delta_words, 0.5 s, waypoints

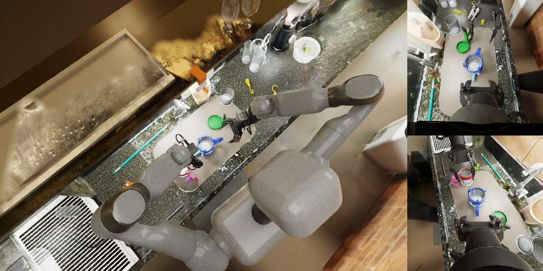R 114 1163 352, -44 89 -16, -38 -3 92, 88. L -34 1163 235, 25 94 22, 65 1 -76, 69. Camera 1272, 0 96 29, 100 0 0

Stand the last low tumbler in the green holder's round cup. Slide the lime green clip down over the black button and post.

R right 2 up 14 away 10 tipaway 2 ccw 3 tipright 1 open 1 L up 20 near 15 tipaway 0 open 1
